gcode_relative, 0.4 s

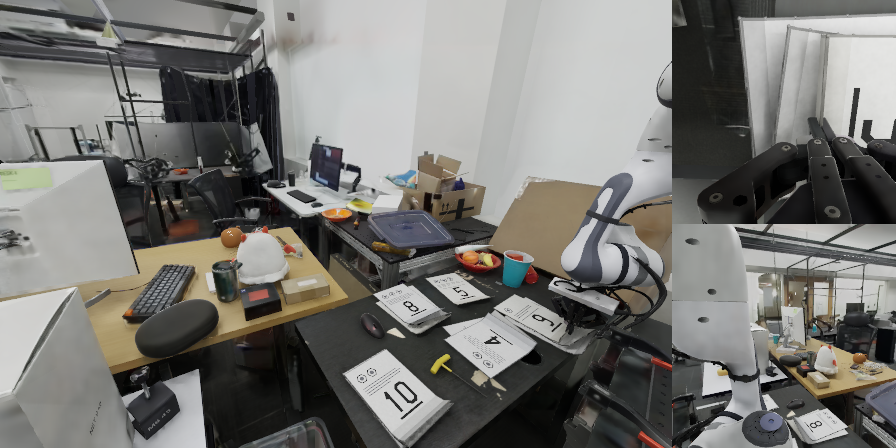R 284 -368 25, 0 0 -100, 99 -12 0, 3. Camera 241 588 615, 72 -60 -36, -64 -77 0

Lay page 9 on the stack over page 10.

G91 G1 X12.0 Y-1.7 Z82.0 A0.0 B0.0 C0.0 S0.0
